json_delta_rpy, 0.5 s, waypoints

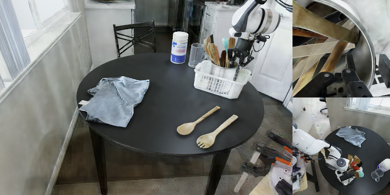R 549 -315 157, 10 0 -100, -99 -4 -10, 33. Camera 70 654 607, 65 -51 -56, -60 -80 2

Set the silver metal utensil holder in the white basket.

{"arm": {"position": {"x": -28.0, "y": -3.8, "z": 70.0}, "rotation": {"roll": 0.0, "pitch": 1.5, "yaw": 0.2}, "grip": 0.95}}
